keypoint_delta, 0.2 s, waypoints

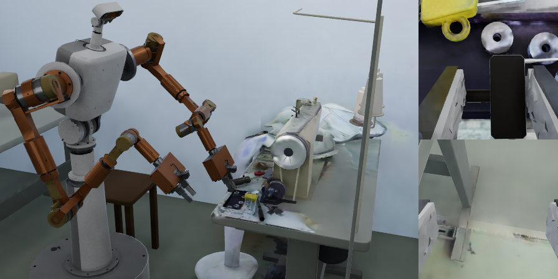R -64 733 1456, 68 72 -13, -18 -1 -98, 43. L 88 805 1670, 46 87 -17, -35 0 -94, 23. Camera 858, 0 34 94, 100 0 0

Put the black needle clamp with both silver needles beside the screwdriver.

R500500500499500495501500504 L516489549503500510496500492
